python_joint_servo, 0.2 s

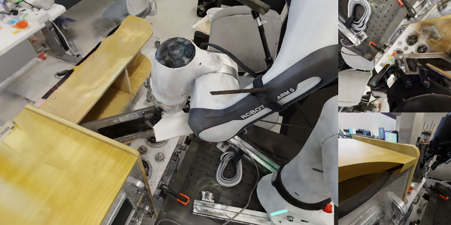R joints 6 -13 -5 -159 -25 153 69, 416 -4 371, 14 -15 -98, 73 69 0, 50. Camera 240 315 922, 27 -53 -80, -89 -45 -1
arm.servo_j([0.100, -0.220, -0.085, -2.769, -0.441, 2.664, 1.212])
arm.gripper.move(0.050)

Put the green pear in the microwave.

arm.servo_j([0.114, -0.256, -0.087, -2.763, -0.415, 2.619, 1.189])
